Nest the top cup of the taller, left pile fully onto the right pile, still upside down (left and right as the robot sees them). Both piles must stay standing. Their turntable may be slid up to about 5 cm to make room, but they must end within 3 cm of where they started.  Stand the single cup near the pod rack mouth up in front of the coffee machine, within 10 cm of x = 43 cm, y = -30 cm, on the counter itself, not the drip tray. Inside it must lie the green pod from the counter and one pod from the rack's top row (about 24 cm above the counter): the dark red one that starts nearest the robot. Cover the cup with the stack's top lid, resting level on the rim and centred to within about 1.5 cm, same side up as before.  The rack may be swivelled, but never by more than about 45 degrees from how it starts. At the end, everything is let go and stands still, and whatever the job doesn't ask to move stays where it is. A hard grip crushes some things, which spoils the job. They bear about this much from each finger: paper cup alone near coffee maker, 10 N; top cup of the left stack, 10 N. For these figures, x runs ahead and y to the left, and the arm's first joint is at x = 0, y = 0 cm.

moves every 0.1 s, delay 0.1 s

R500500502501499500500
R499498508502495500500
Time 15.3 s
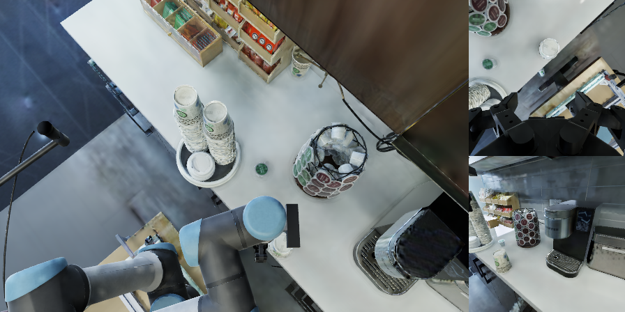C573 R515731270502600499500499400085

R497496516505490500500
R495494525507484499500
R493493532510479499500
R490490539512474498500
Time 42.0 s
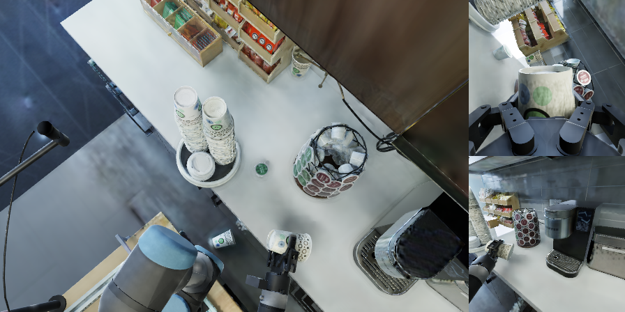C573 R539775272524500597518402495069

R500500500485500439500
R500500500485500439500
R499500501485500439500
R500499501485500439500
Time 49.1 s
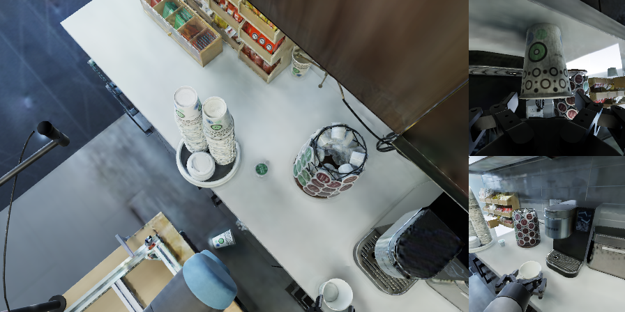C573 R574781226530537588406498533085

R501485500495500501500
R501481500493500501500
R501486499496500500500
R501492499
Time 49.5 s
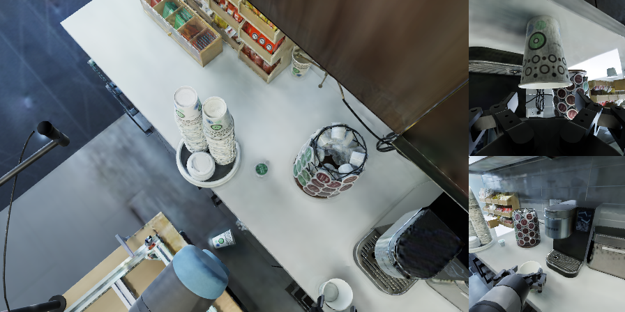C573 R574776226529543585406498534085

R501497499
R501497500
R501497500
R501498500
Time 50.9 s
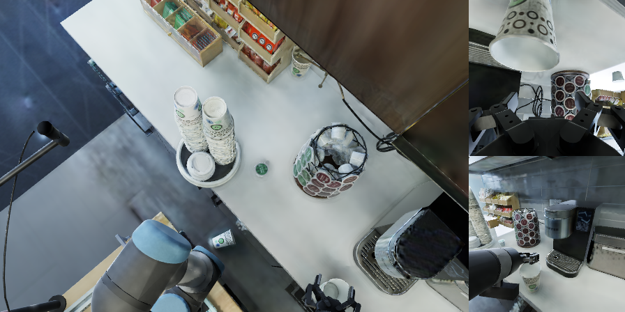C573 R570769244536554576408508538085

R494496514
R497500504
R499502501
R499502501
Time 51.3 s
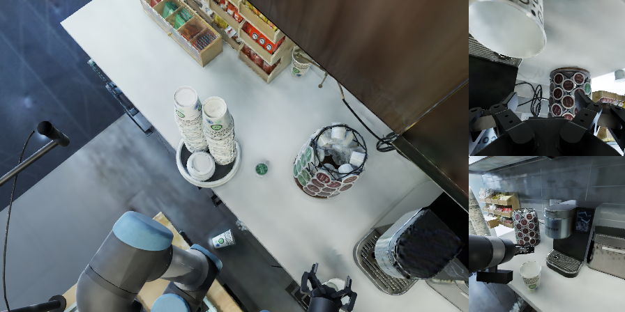C573 R569767247537554575408509539085

R499502501
R499502500
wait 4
R500500501
R501500504499501500500
R502499509499502501500
R503499515498502501500
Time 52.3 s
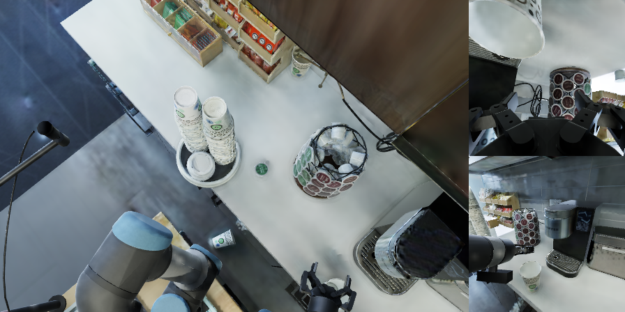C573 R569768248538555575409509539085

R504497520499503501500
R504496524499504500500
R504493528499505500500
R502490532500505500500
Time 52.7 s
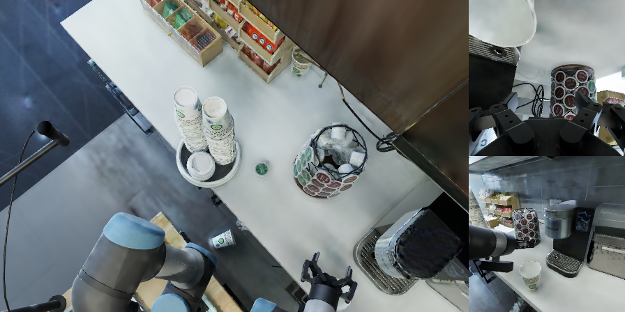C573 R571766255540556572410509543085

R500487536501505500500
R497485538503505499500
R494483541504505498500
R491481542506506498500
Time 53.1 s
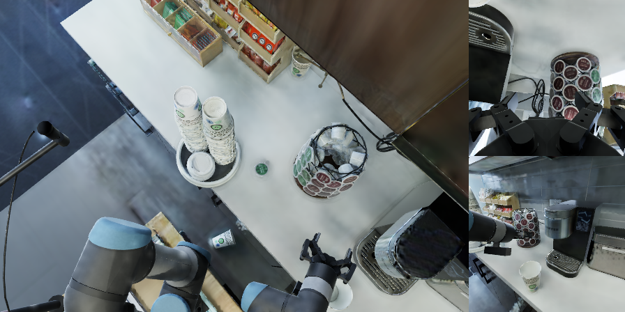C573 R571761268545554571413509549085

R487479542507505498500
R484477541508505498500
R481477539509503498500
R479478536509503498500
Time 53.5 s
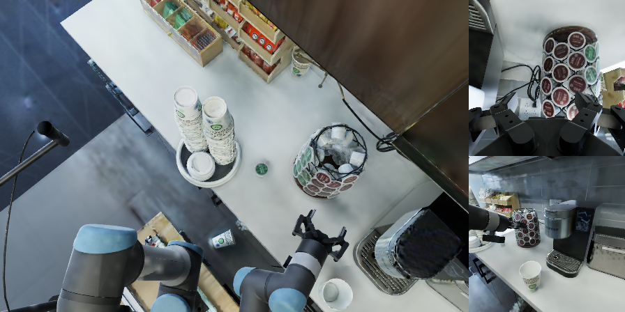C573 R566754284552546572417507555085

R479479532509502498500
R479481528509502498500
R482484522508501499500
R485489516506500500500
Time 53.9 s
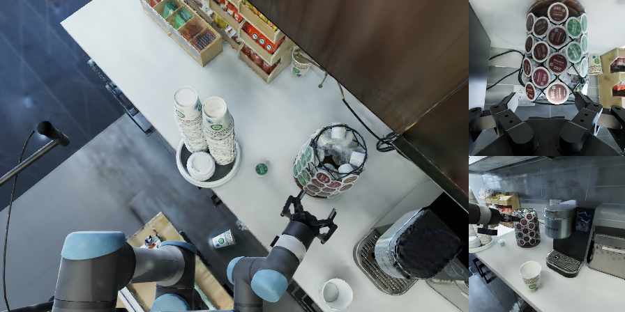C573 R558746295555536575418502558085

R491493510503500500500
R496497505
hold
hold
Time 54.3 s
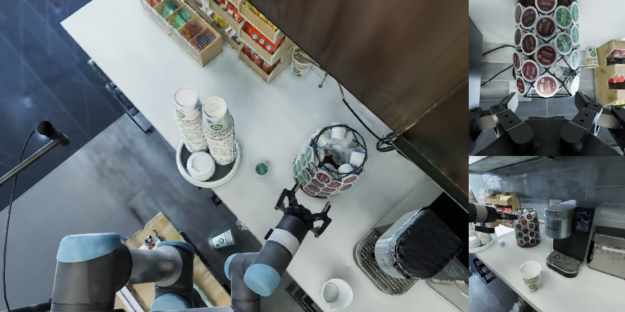C573 R555744298555533577419500558085

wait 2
R509503510
R524512533499500501500
R529517544
R519512531
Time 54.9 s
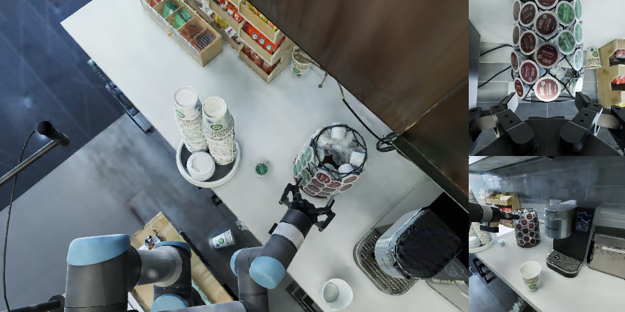C573 R562748308554535577419500558085

R506503509
R501498500
R501498500
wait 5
R500499500500500500460
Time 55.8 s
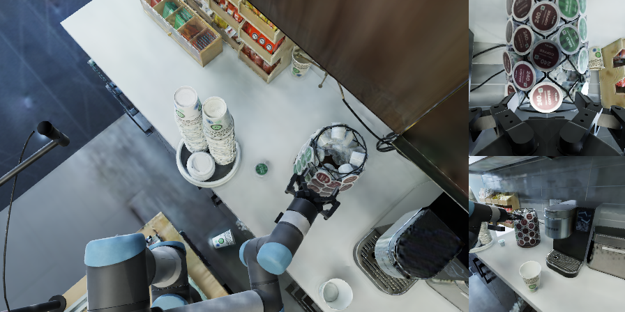C573 R563748310554534577419500558085

R500500500500500500460
R500500500500500500460
R500500500500500500462
R500500500500500500478
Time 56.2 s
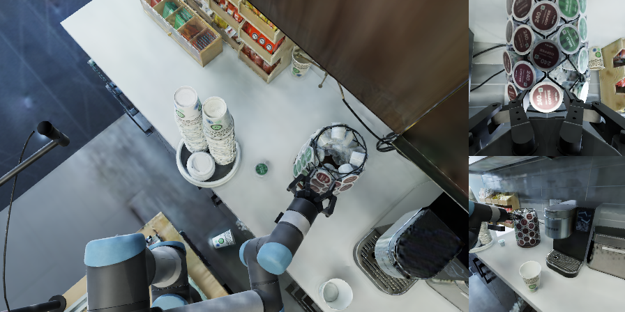C573 R563748310554534577419500558044

R500500500500500500485
R500500500500500500486
R500500500500500500486
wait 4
R497498495
R493496491
R492495489
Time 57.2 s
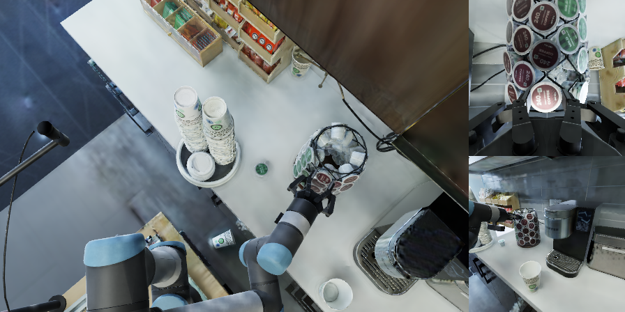C573 R562748308554535576419500558044

R492495490
R493495490
R492495491
R493496492
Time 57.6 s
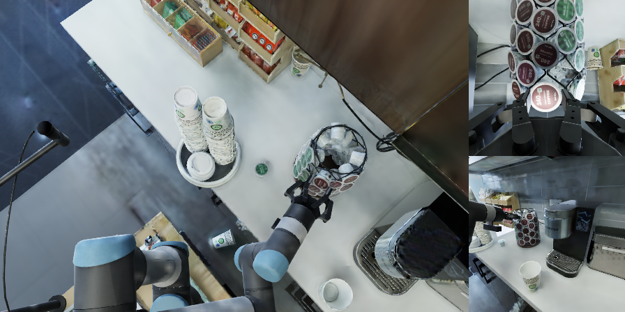C573 R560746305554535576419500558044

R493497494
R494497494
R494496495
R495496495
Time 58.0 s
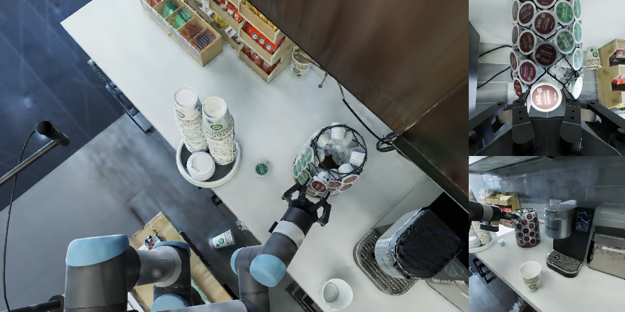C573 R558745303555535576419500558044

R495497496
R496498496
R496499497
R497494498
